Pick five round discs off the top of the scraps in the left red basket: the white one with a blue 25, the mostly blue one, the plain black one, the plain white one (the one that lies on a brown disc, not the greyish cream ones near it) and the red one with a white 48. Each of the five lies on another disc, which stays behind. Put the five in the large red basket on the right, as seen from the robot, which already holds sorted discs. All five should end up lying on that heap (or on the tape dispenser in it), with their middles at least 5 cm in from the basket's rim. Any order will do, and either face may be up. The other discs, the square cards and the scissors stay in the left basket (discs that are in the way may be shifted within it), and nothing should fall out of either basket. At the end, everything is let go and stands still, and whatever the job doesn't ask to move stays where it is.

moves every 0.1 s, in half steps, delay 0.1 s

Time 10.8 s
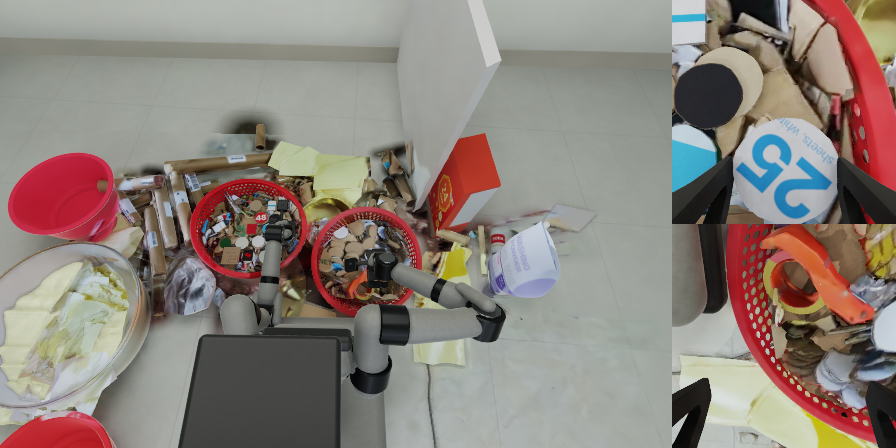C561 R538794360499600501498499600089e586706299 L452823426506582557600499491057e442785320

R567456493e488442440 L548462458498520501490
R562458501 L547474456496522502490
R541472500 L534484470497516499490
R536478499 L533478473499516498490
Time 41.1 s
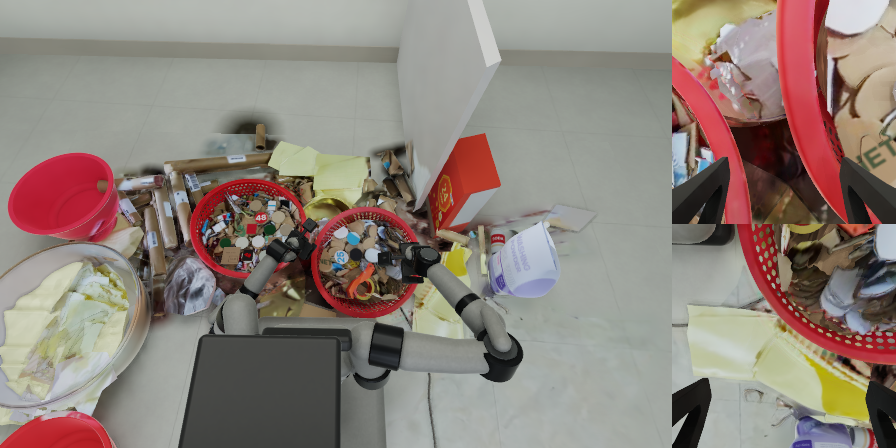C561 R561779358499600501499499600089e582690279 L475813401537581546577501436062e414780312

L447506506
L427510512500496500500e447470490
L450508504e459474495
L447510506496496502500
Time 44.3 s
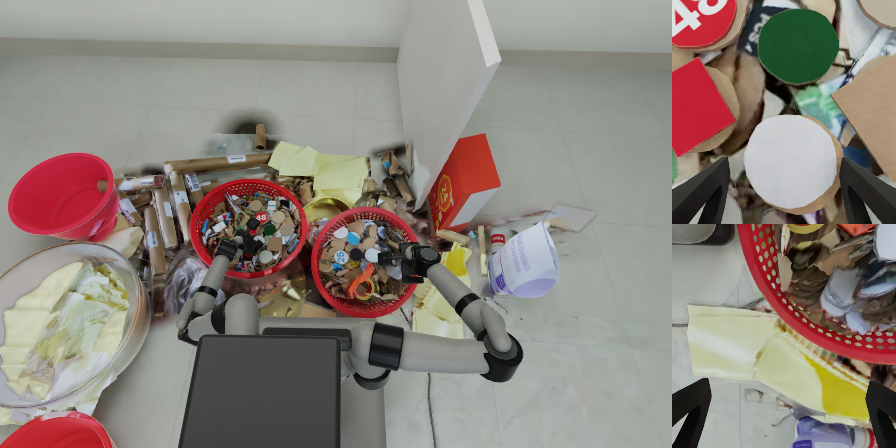C561 R561779358499600501499499600089e582690279 L419835413531582547584500446062e396768308

L507494505
L506494503
L506494503
L504496503
L504496503
hold
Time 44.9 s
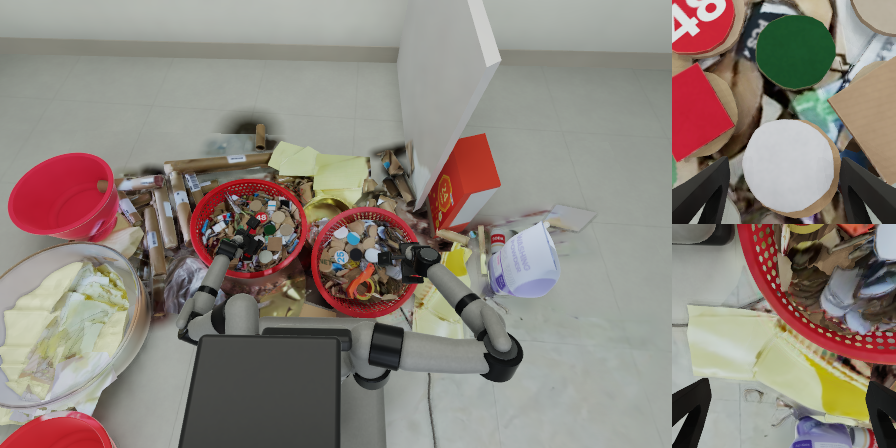C561 R561779358499600501499499600089e582690279 L420835413532582547584499445062e397768309

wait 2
L501504502
L502508504
L501512502
L501514502
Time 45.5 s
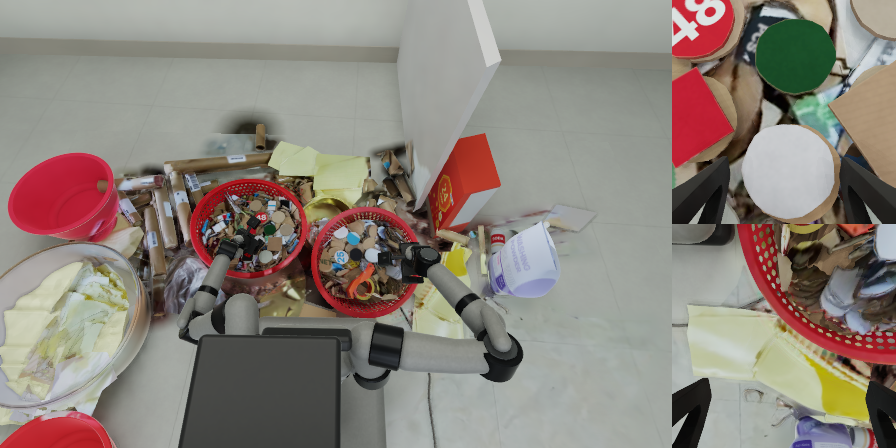C561 R561779358499600501499499600089e582690279 L420835414532582548584499445062e397768309

L500508500
hold
hold
hold
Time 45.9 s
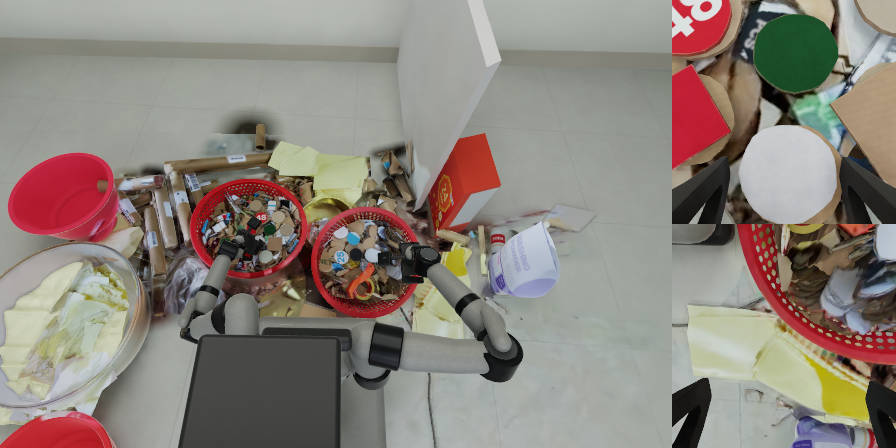C561 R561779358499600501499499600089e582690279 L421837414532582547584499445062e398769309

L497502499501498502478
L500500500501498502478
L498500501498498501488
L498500501500500500488
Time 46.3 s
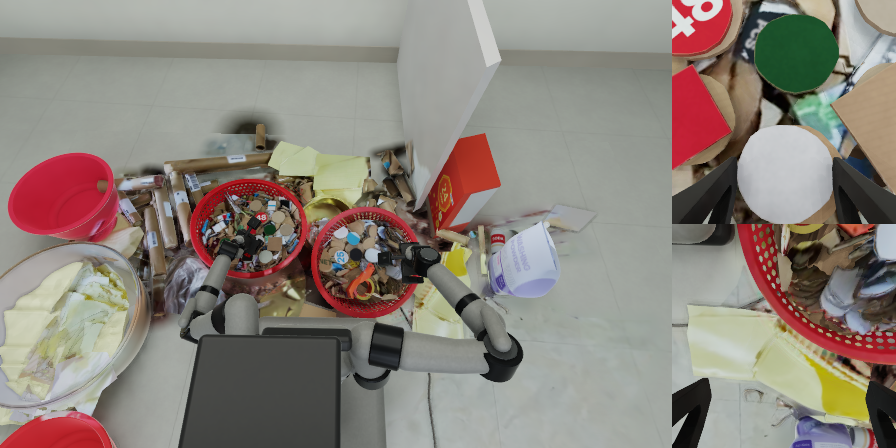C561 R561779358499600501499499600089e582690279 L421837414532582548584499445052e398769309

L499502498500500500488
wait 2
L502476499
L505452497
L530428497
L548424497501502502490
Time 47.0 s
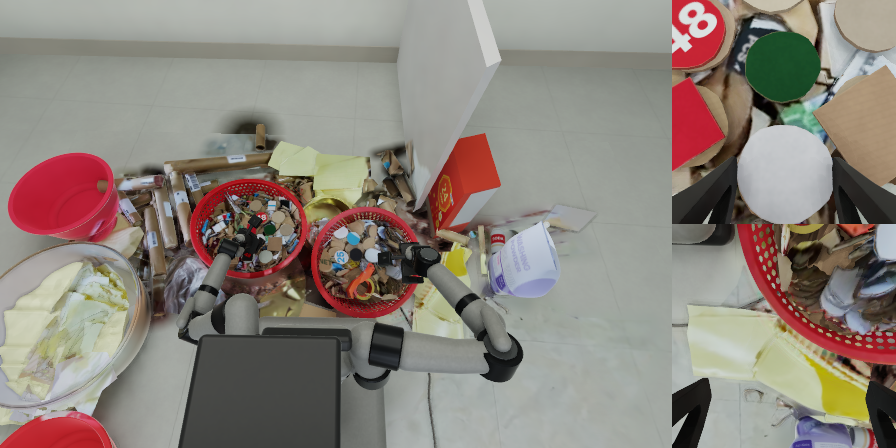C561 R561779358499600501499499600089e582690279 L423831413532582547584499445052e397768309

L577428495500506500490
L589434497500506500490
L600436496502506499490
L605434496501508497490
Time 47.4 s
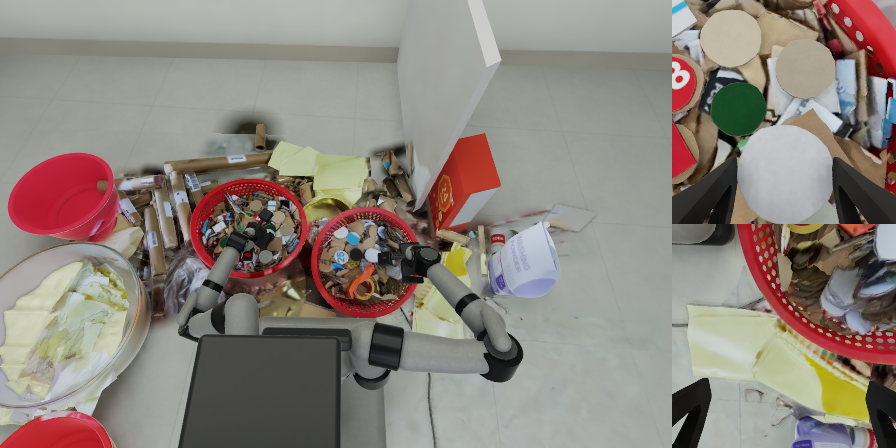C561 R561779358499600501499499600089e582690279 L437818412532583546582500443052e398767312

L601434498502508499490
L600432500502508499490
L602430499501508497490
L602430499503508496490
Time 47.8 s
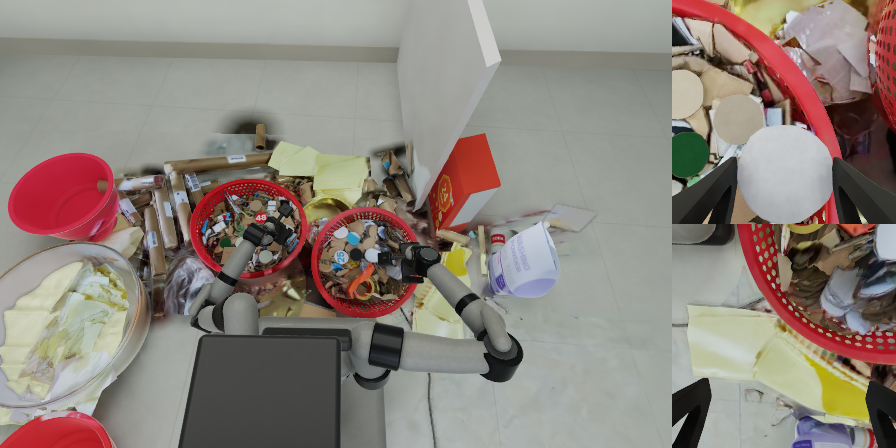C561 R561779358499600501499499600089e582690279 L456806411534583544579499439052e405769319

L595450499504506498490
L587474496e541498534
L577486495500504500490e537496530
L568500500500504500490
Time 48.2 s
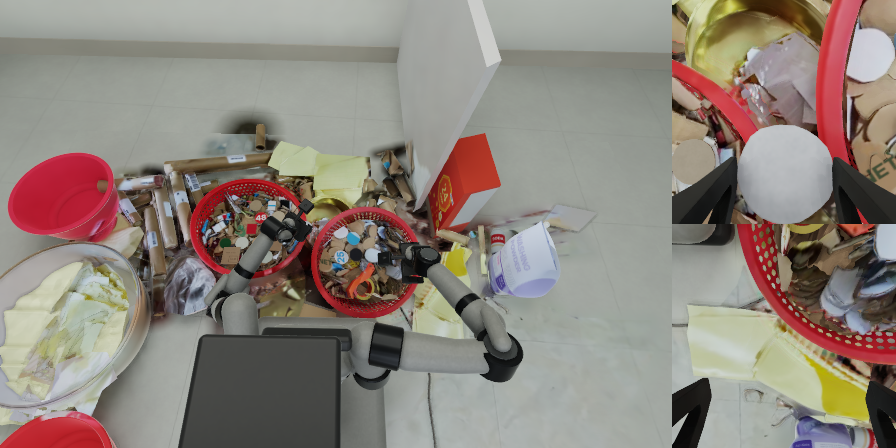C561 R561779358499600501499499600089e582690279 L475798410537582543577499436052e415770326

L570508503502504499490
L574520499
L547512499
L548508501501502497490
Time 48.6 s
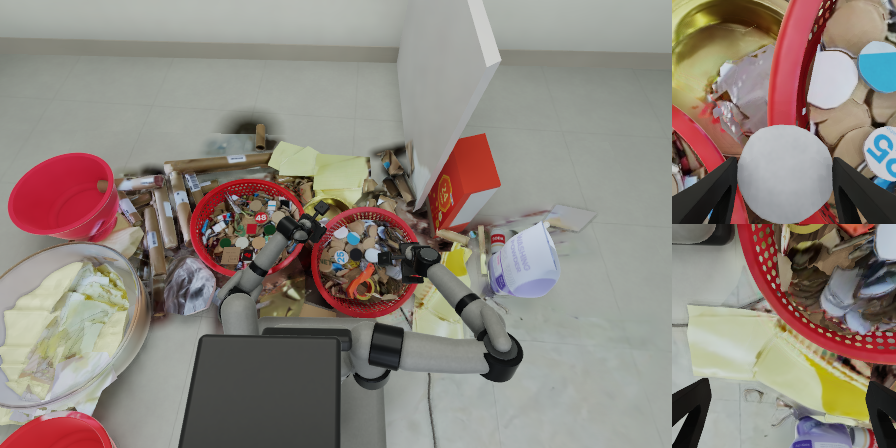C561 R561779358499600501499499600089e582690279 L488800409538582542575499434052e423771329

L558516503502504499490
L576522498
L550508500
L548506504501502497490
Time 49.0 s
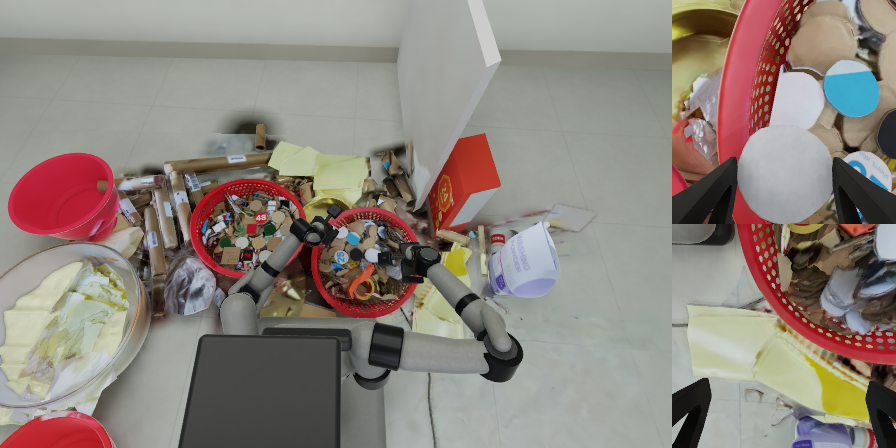C561 R561779358499600501499499600089e582690279 L499803409539582541573499432052e430772331

L556518504
L577520499500504500490
L555504500
L548506501502504499490
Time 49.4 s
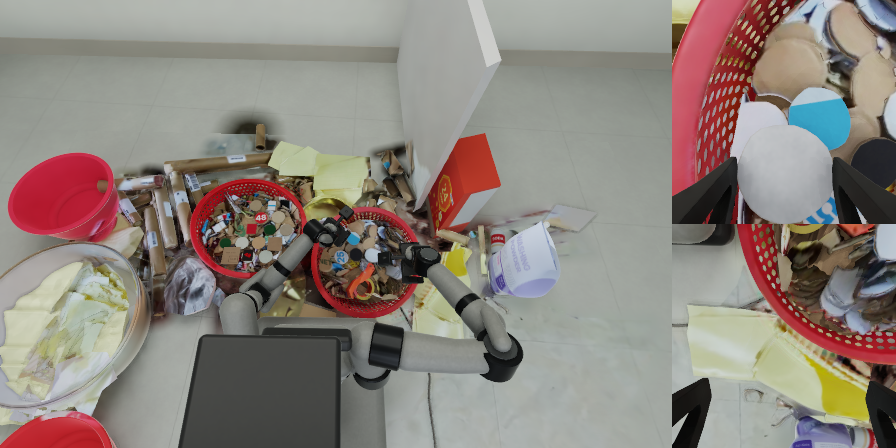C561 R561779358499600501499499600089e582690279 L510807409540582540572498431052e438772333

L556514506
L575520500500504500490
L552506499
L542508502e538500498
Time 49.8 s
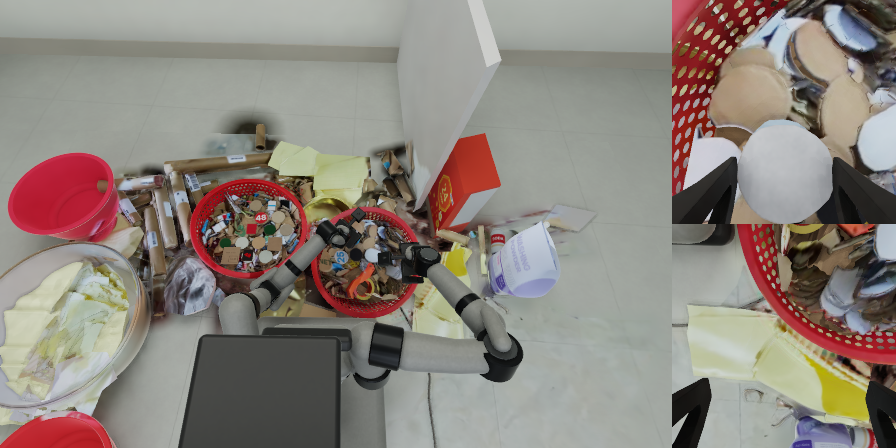C561 R561779358499600501499499600089e582690279 L521811409541583539571498429052e446771334

L543518504502502499490e541502496
L556522495
L545522491
L527512495
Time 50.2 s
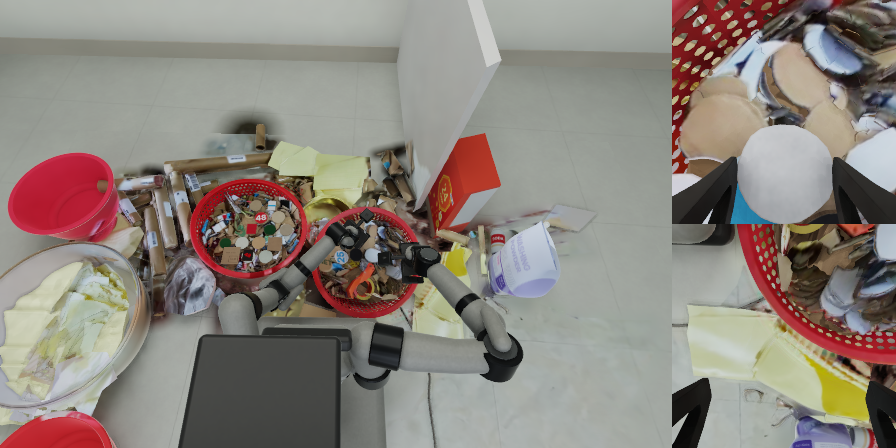C561 R561779358499600501499499600089e582690279 L528813410540582540570500429052e453770334

L519512497
L515518499
L514520497
L513516495
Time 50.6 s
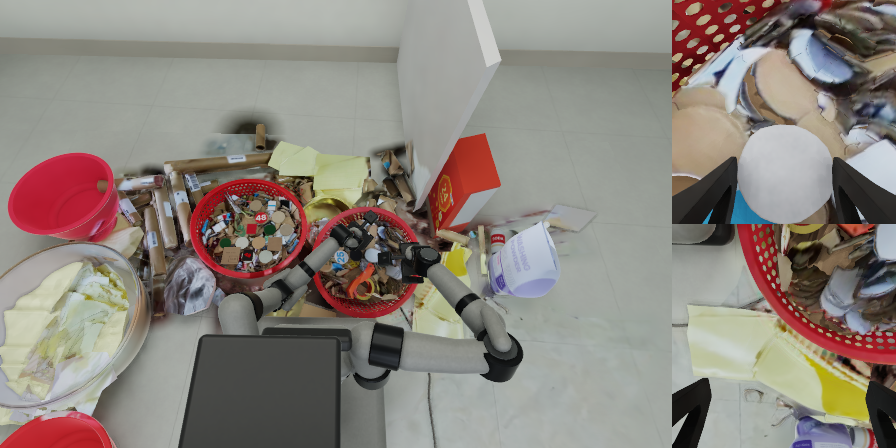C561 R561779358499600501499499600089e582690279 L532816410541582540570499429052e456770334

L512512496e515508490
L512512496e515510490
L512512493
L510512497
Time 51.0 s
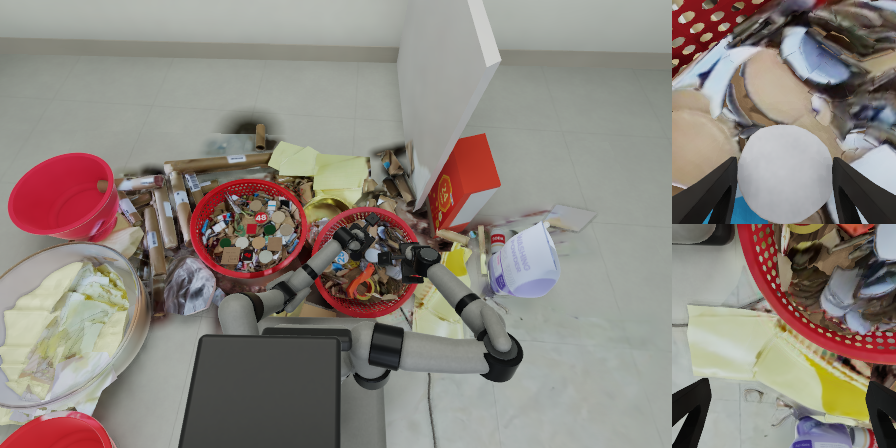C561 R561779358499600501499499600089e582690279 L533818409541582540570500429052e458771333

L507514496
L503514494497500499514
L501512493497500499510
L499512494497500499507
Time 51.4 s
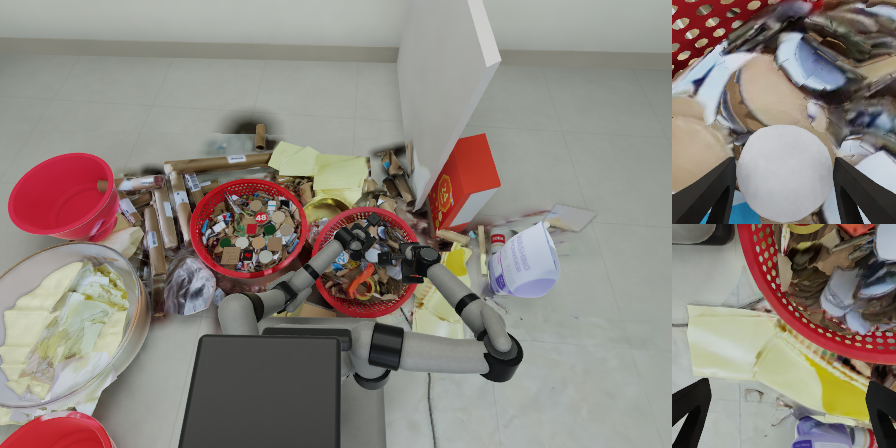C561 R561779358499600501499499600089e582690279 L535819409541582541570500429058e459771333

L501506497
L502504499
L502504499
hold
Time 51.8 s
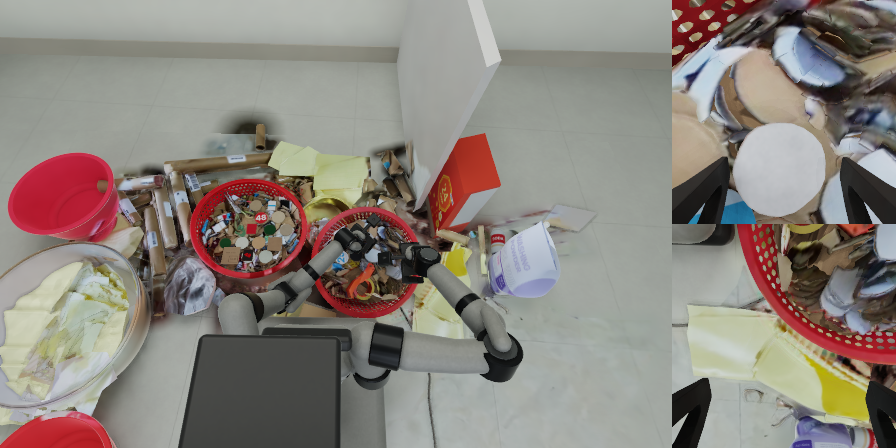C561 R561779358499600501499499600089e582690279 L535820409541582540570500429062e459771333

hold
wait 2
L491478500
L483454502
L454436504
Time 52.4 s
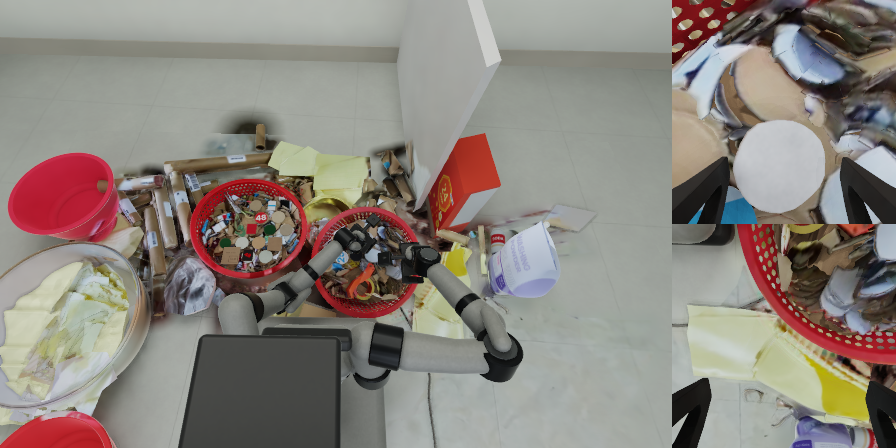C561 R561779358499600501499499600089e582690279 L534818409541582539570499429062e457771333

L429434507501496502500
L413458508502490504500
L417484502504486503500
L421496497501484502500
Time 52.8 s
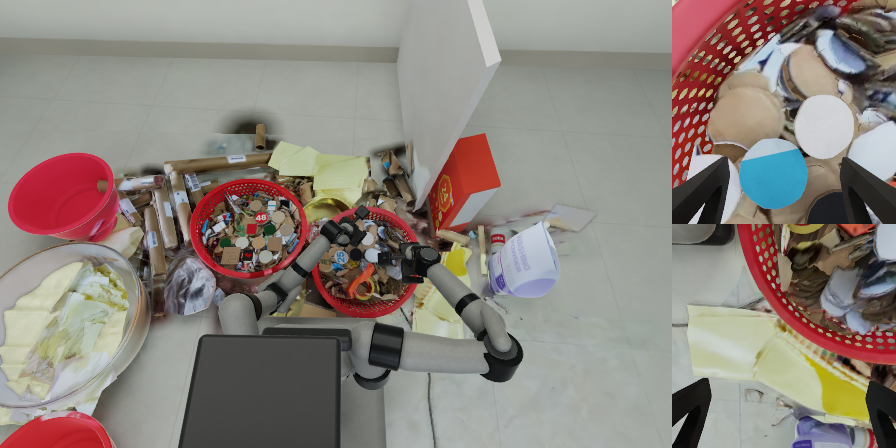C561 R561779358499600501499499600089e582690279 L521807410540581542573499432062e450773332

L449506494498490501500
L451500497501490502500
L440494498503488501500
L419496501503484501500
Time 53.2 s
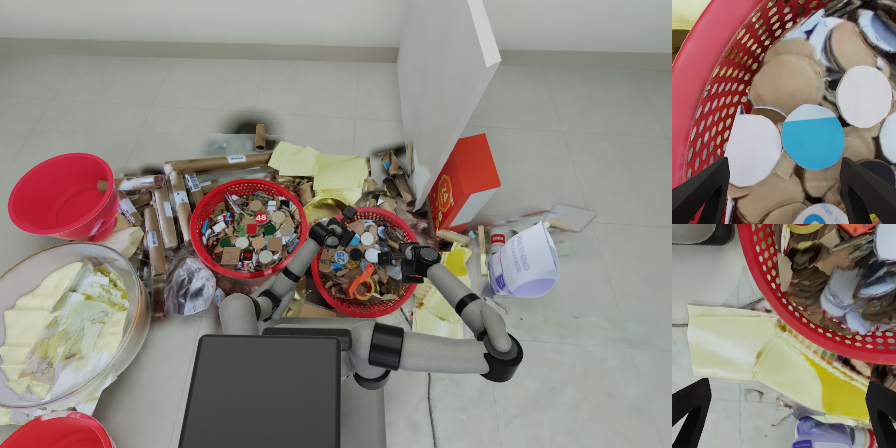C561 R561779358499600501499499600089e582690279 L510806410537580546578499438062e445778328

L444506498499490503500
L450506495498492501500
L441498500500488500500
L420500503501484502500
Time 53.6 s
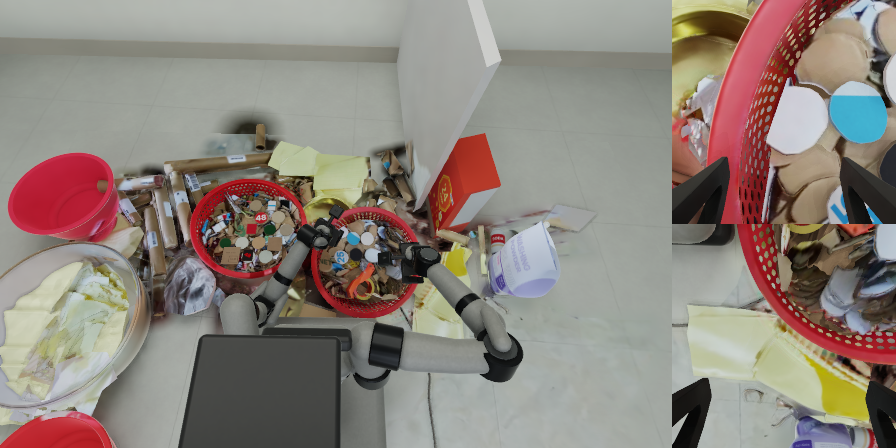C561 R561779358499600501499499600089e582690279 L498806411534580550583499444062e440781324

L452504499501492502500
L454506502501492502500
L441506509502488499500e489512483
L424506516503484501500e485512481
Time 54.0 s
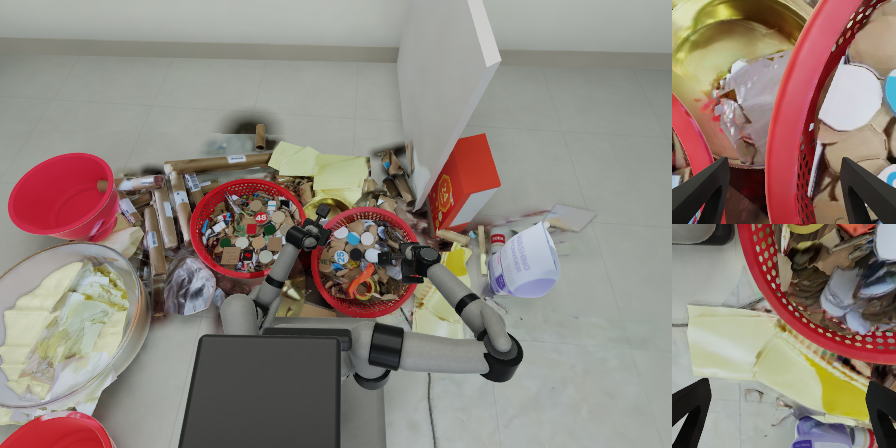C561 R561779358499600501499499600089e582690279 L486807412529580553587500451062e436783321

L455506506500492500500
L462508509500492500500
L449508519502490499500
L432514525502486499500
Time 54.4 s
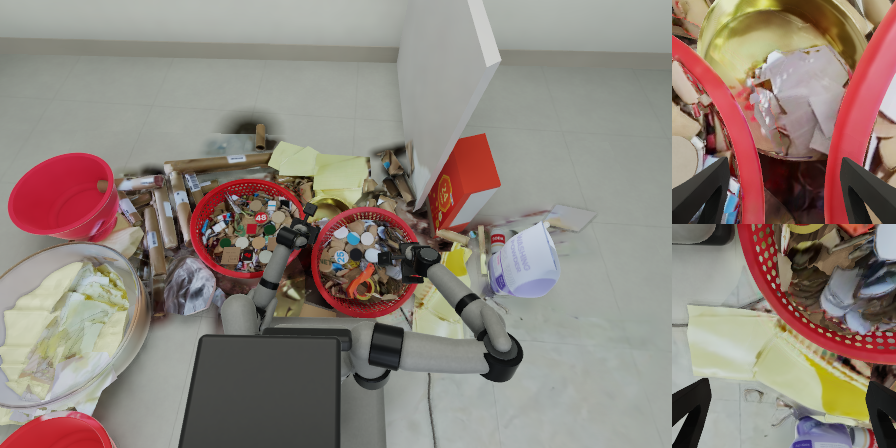C561 R561779358499600501499499600089e582690279 L475808415524579556591501459062e434784319

L457510514502492499500
L464514513500492500500
L451516519502490499500
L433518527502484499500
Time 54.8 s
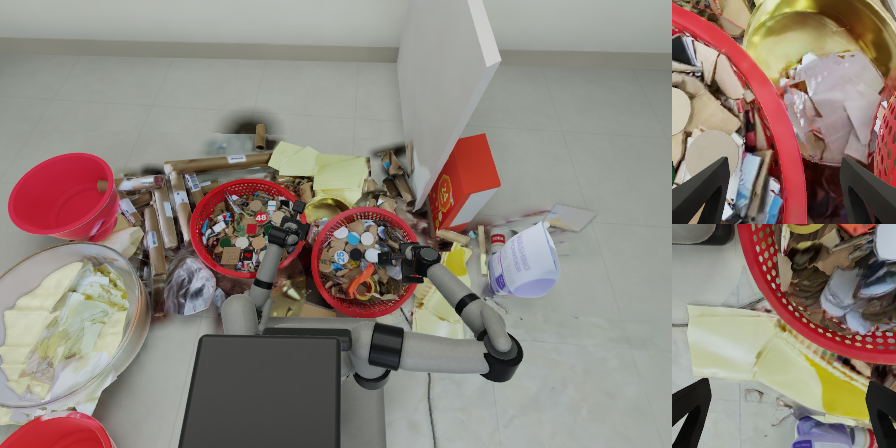C561 R561779358499600501499499600089e582690279 L465810419520578559594501466062e432784318

L457514514500492500500
L464514513499492498500
L449514523502488499500
L431516528502484499500
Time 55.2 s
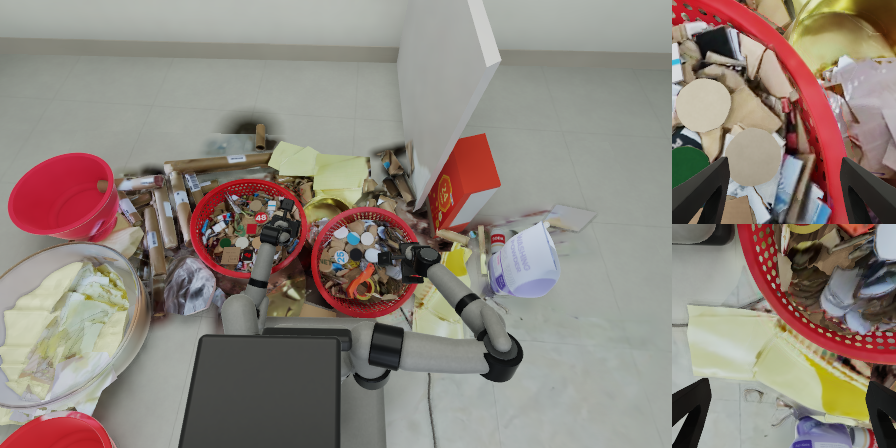C561 R561779358499600501499499600089e582690279 L454814423516578561597500474062e430784318

L466508516502494499500
L462506518502492499500
L449508528503488501500
L430512531503484501500
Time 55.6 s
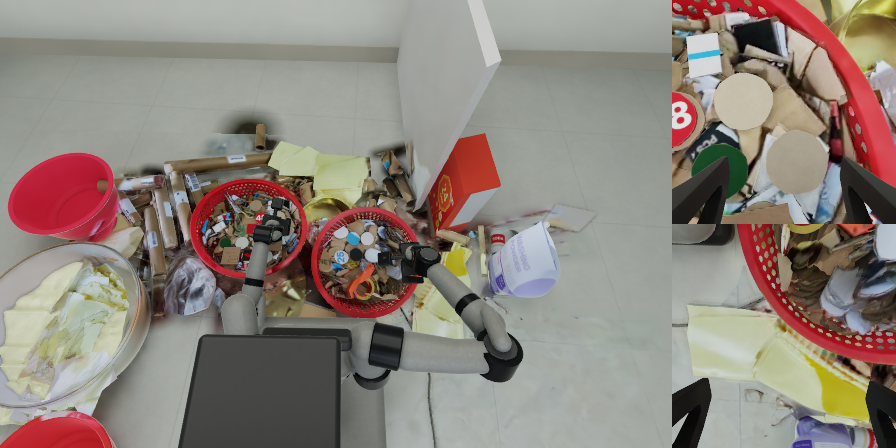C561 R561779358499600501499499600089e582690279 L444818427512577562598500482062e429784318

L463502520502492499500
L465502523502492499500
L453508530504490498500
L436516532504486500500
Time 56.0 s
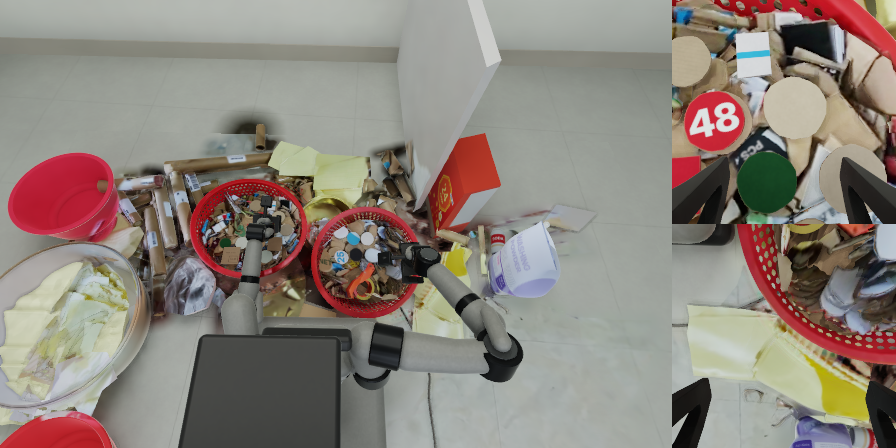C561 R561779358499600501499499600089e582690279 L434821431507577564600499490062e428782320

L461506521503492501500
L477514521502496499500
L479522528502496499500
L471526527
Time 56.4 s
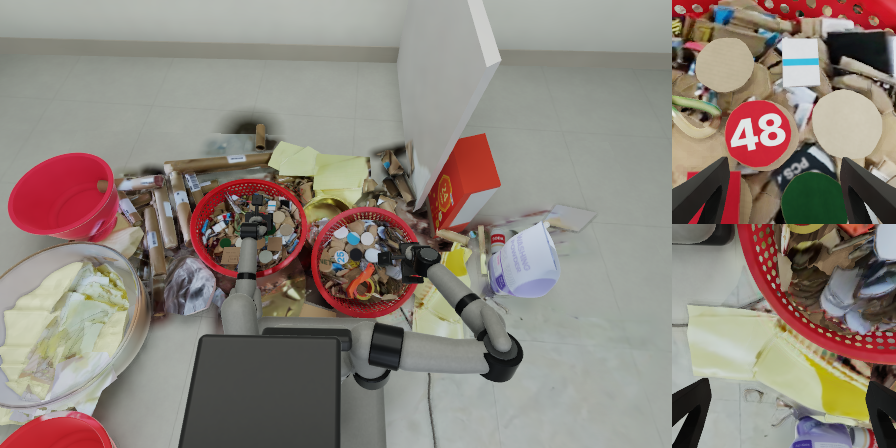C561 R561779358499600501499499600089e582690279 L425825436503576565600500496062e428780323

L478518523502496499500
L492500518
L500502513
L505508513
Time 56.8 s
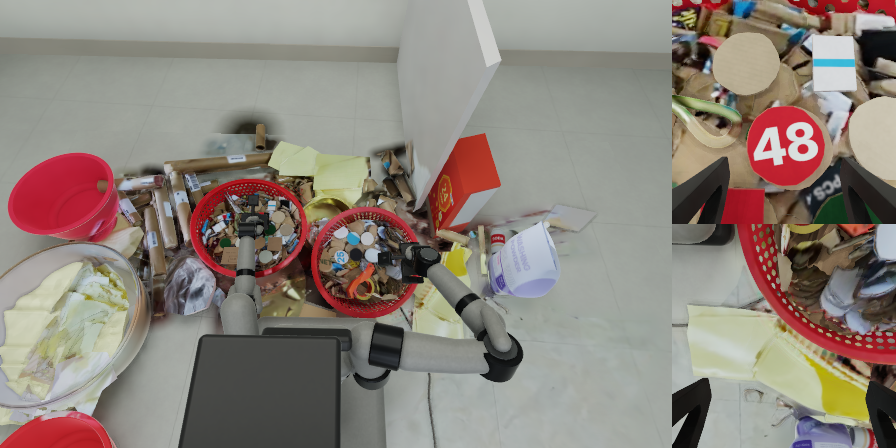C561 R561779358499600501499499600089e582690279 L420830439501576565600499499062e428778326

L504514512
L502508512
L502500512
L501498511
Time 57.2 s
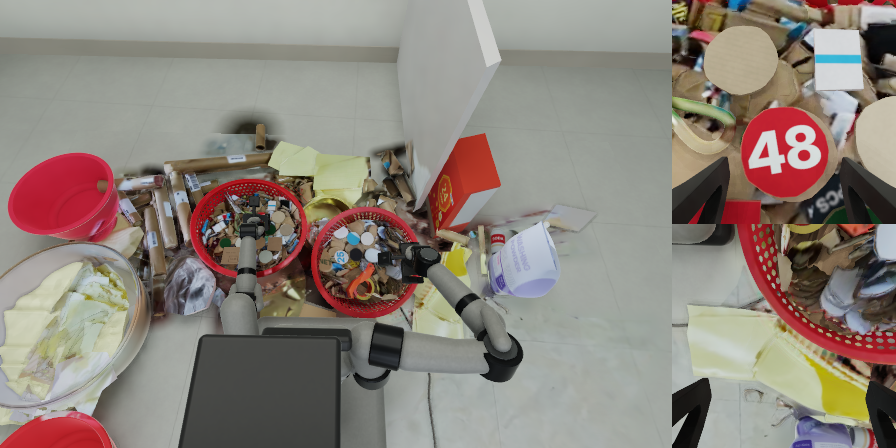C561 R561779358499600501499499600089e582690279 L420834440501576565600499499062e429776328

L503500510
L503504510
L501502511
L503496510
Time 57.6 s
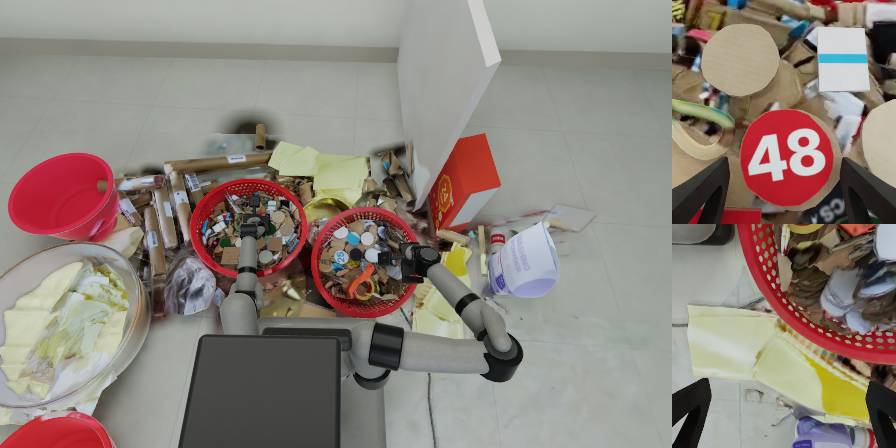C561 R561779358499600501499499600089e582690279 L420836440501576565600499499062e429776329

L502490508
L503490505
L503492505
L502496504
L502494504
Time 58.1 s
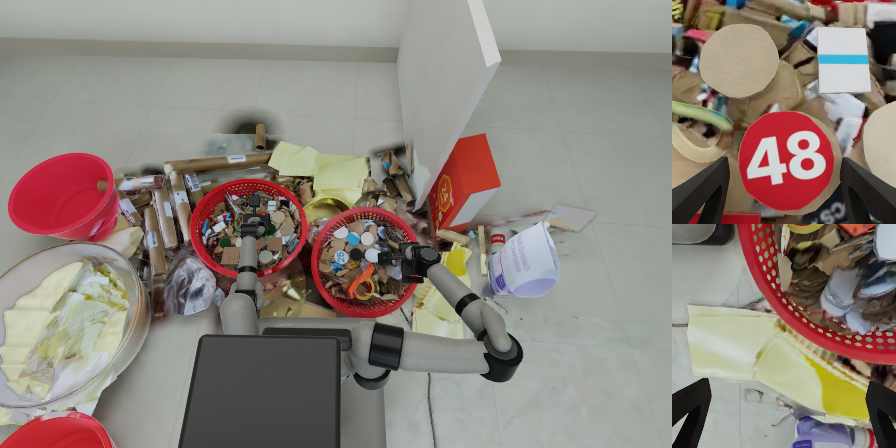C561 R561779358499600501499499600089e582690279 L420836441501576565600499499062e430775329

L499494503
hold
hold
L501506502
L500510504
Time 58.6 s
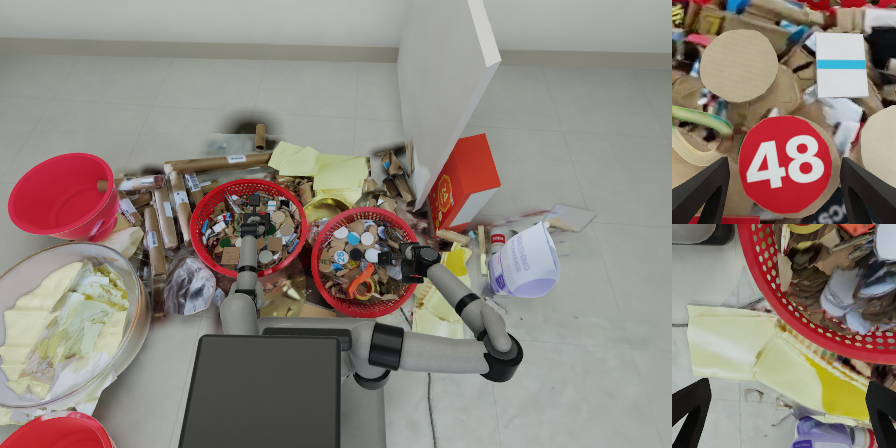C561 R561779358499600501499499600089e582690279 L420836441501576565600499499062e430775330

L500508504
L499504503
hold
hold
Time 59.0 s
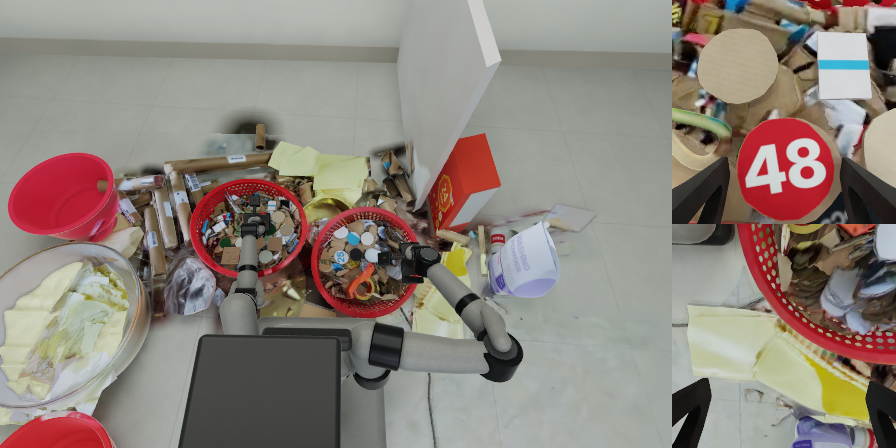C561 R561779358499600501499499600089e582690279 L420837442501576565600499499062e430774331

hold
hold
hold
L501502502
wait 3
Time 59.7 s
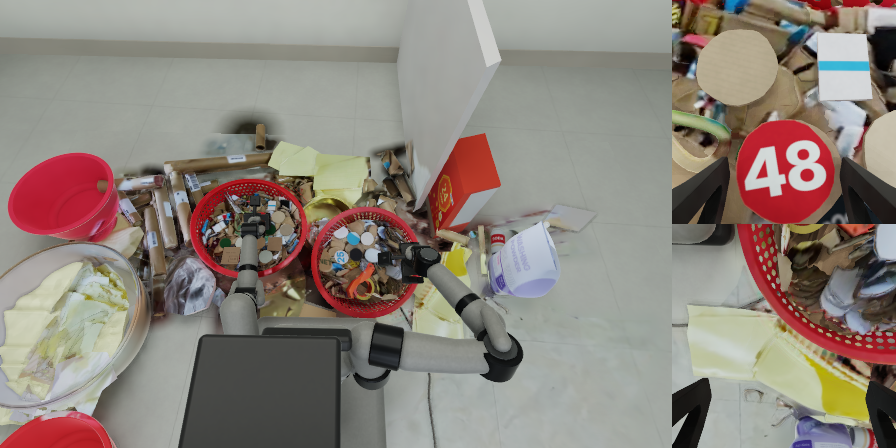C561 R561779358499600501499499600089e582690279 L420837442501576565600499499062e430774331

hold
L500500500500500500479
L500500500500500500479
L500500500500500500488
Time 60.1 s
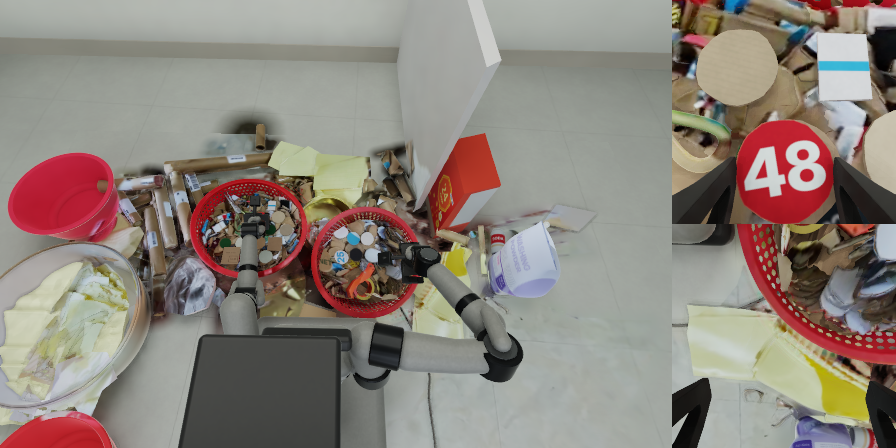C561 R561779358499600501499499600089e582690279 L420837442501576565600499499053e430774331

L500500500500500500488
L500500500500500500488
hold
L504476498
L507452496
L528430485501504502490
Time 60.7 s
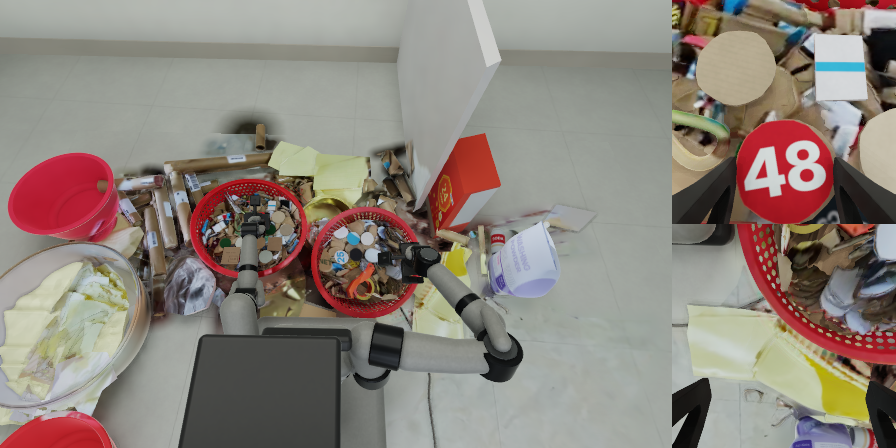C561 R561779358499600501499499600089e582690279 L421834442502576565600499499054e430775330

L547428470499508503490
L572444452496516500490
L576456447496520500490
L579454448496520502490
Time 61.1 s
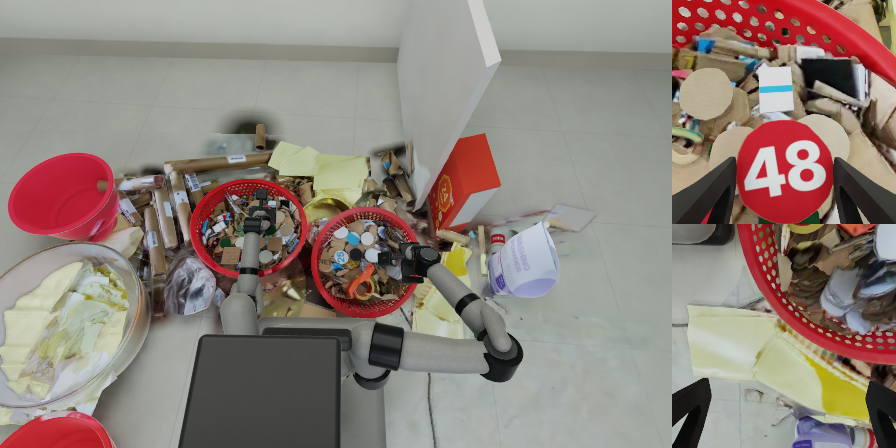C561 R561779358499600501499499600089e582690279 L433817438508575566599499490054e429779325

L581452447498520501490
L584448450499522503490
L580450450497522504490
L580450450498520501490
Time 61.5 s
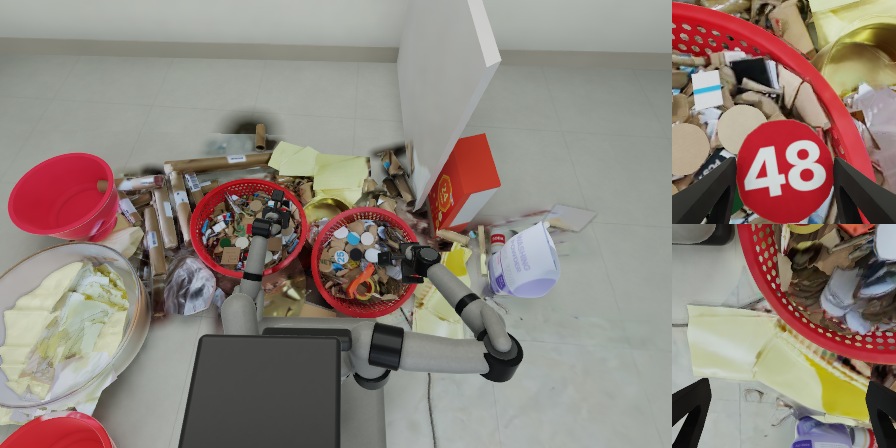C561 R561779358499600501499499600089e582690279 L451806429518575564597499474054e428781321

L581446452498520501490
L576468456498518501490e504500500
L570486462498514501490
L561492465499510503490
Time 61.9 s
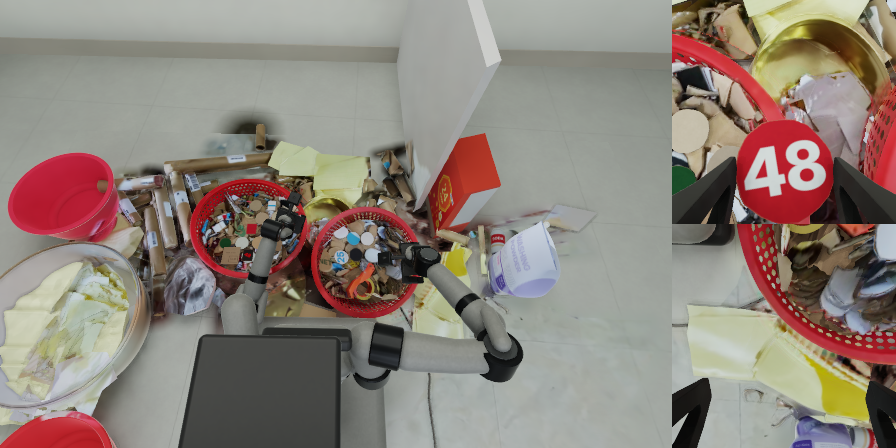C561 R561779358499600501499499600089e582690279 L467798420526575560592499462053e429781321

L563504466500512500490
L565520465500512500490
L560530463498510501490
L538516477498506501490
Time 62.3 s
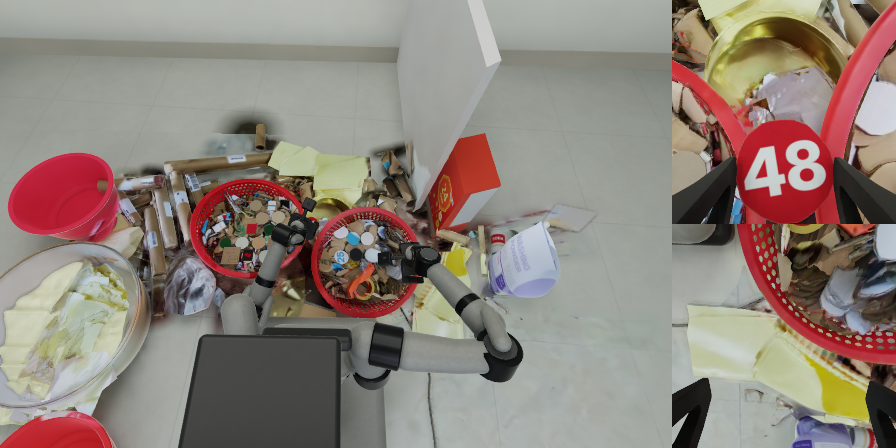C561 R561779358499600501499499600089e582690279 L480799414531576558589499454053e432783320

L538514482500506500490
L550518480501508502490
L571524471500512500490
L540520481498506501490
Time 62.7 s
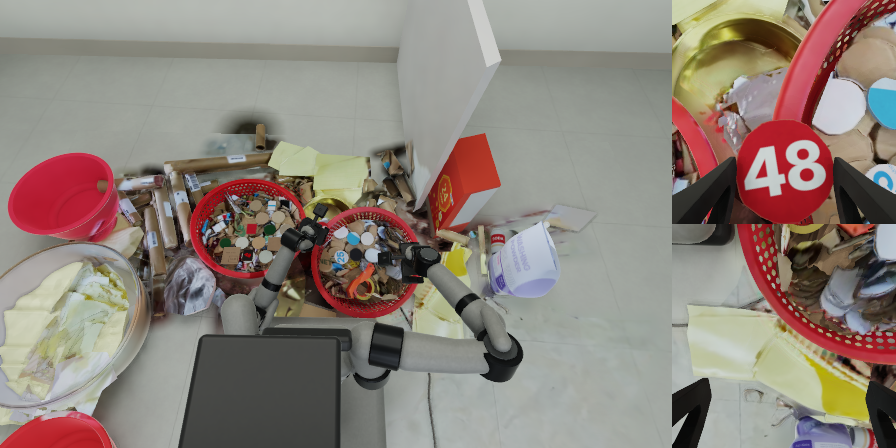C561 R561779358499600501499499600089e582690279 L490801410535575556585499448053e435784319

L534520484499506503490
L551522481501508502490
L572526473500512500490
L540514485
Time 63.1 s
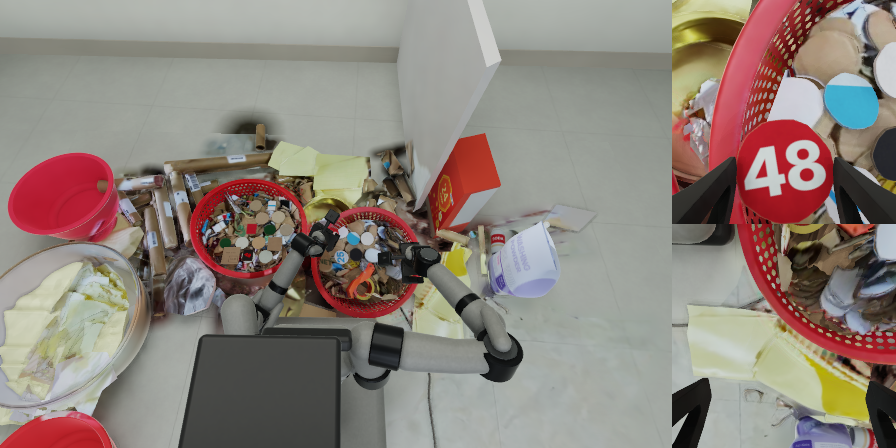C561 R561779358499600501499499600089e582690279 L500805406538575554582499442053e438784318

L538518486498506501490e526506493
L552522483499508503490e531506495
L578528467497514499490
L548516479499508498490
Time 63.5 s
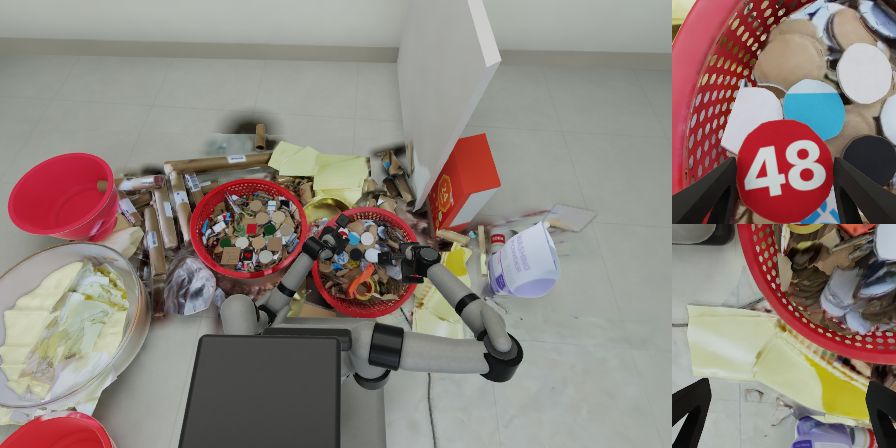C561 R561779358499600501499499600089e582690279 L510808403541575552578500438053e443785318

L537516484500506500490
L551522481500508500490
L572528473498512501490
L544514485498506501490
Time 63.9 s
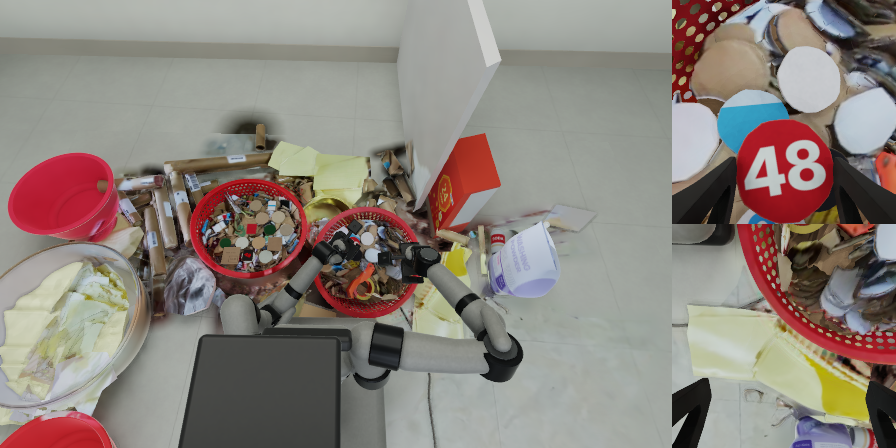C561 R561779358499600501499499600089e582690279 L521812399545575548574499433053e446785318

L535516488500504500490
L537524489501504502490
L542528484501506502490
L535520485500506500490e525504491
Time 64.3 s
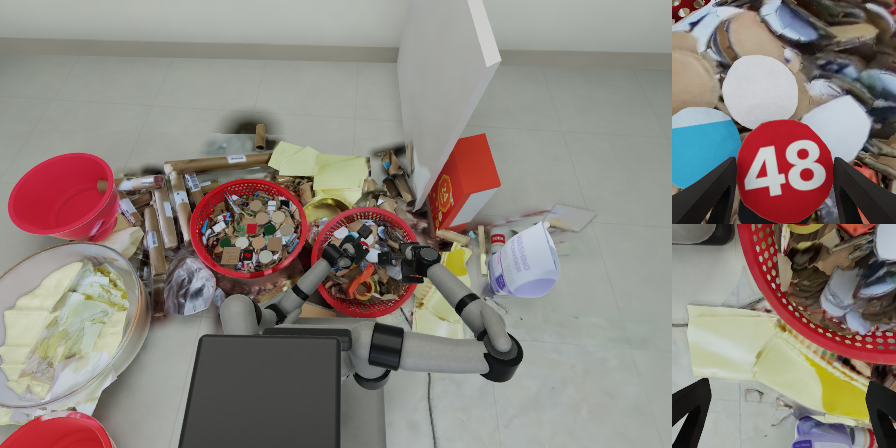C561 R561779358499600501499499600089e582690279 L529816397547575546571499430053e450784319

L519510492e519506490
L518518488
L515522490
L512524489
